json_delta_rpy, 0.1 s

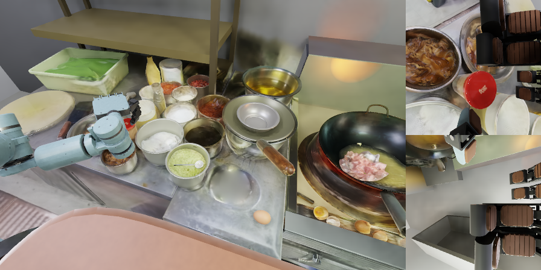R 263 -658 460, 63 -77 6, -58 -53 -62, 75, tips -75 -64 115, -93 -149 119, -71 -165 115, -14 -81 60, 6 -92 53. L 520 491 161, 6 2 -100, 42 91 5, 78, tips -75 67 113, -90 156 115, -67 170 112, -12 83 61, 8 91 52. Base. Head 18 46. Camera 57 17 671, 66 21 -72, 31 -95 0

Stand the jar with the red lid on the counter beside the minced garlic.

{"right": {"grip": 0.54}, "left": {"position": {"x": 1.1, "y": 0.3, "z": -11.6}, "grip": 0.55}}
